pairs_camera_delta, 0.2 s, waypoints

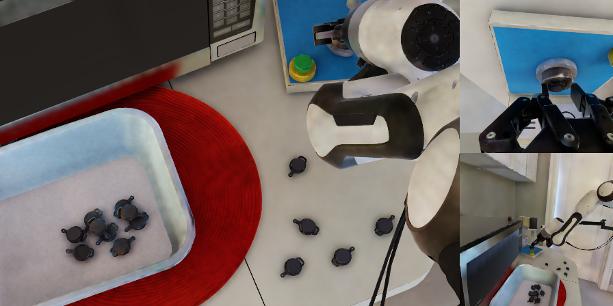R 174 -189 1115, -11 -20 97, -98 16 -8, 37. Camera 954, 0 -47 -88

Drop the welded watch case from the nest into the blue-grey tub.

position x=+3 y=+0 z=+0 rotation rx=+0.0 ry=-0.1 rz=+0.0 grip=-23
